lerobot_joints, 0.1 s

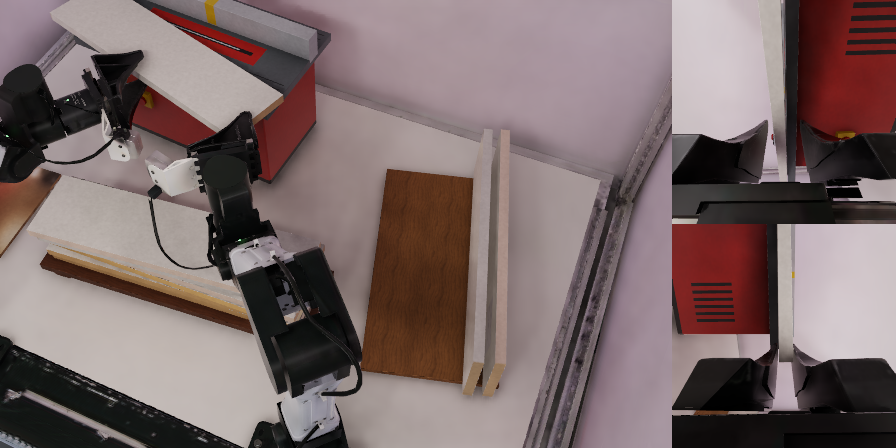R joints 41 85 39 45 10 -89, 377 -63 244, 85 52 -2, 1 1 100, 15. L joints -16 90 41 47 26 91, 438 140 236, 75 -66 -1, -1 1 -100, 46. Camera -309 -439 1073, 55 18 -82, 31 -95 0
{"right_j1.pos": 40.6, "right_j2.pos": 85.0, "right_j3.pos": 39.2, "right_j4.pos": 44.5, "right_j5.pos": 9.7, "right_j6.pos": -89.4, "right_grip.pos": 19, "left_j1.pos": -16.3, "left_j2.pos": 90.0, "left_j3.pos": 40.9, "left_j4.pos": 47.2, "left_j5.pos": 25.7, "left_j6.pos": 90.9, "left_grip.pos": 56}

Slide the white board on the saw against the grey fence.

{"right_j1.pos": 42.9, "right_j2.pos": 83.7, "right_j3.pos": 38.5, "right_j4.pos": 44.6, "right_j5.pos": 15.1, "right_j6.pos": -89.3, "right_grip.pos": 0, "left_j1.pos": -16.3, "left_j2.pos": 90.0, "left_j3.pos": 40.9, "left_j4.pos": 47.2, "left_j5.pos": 25.7, "left_j6.pos": 90.9, "left_grip.pos": 57}
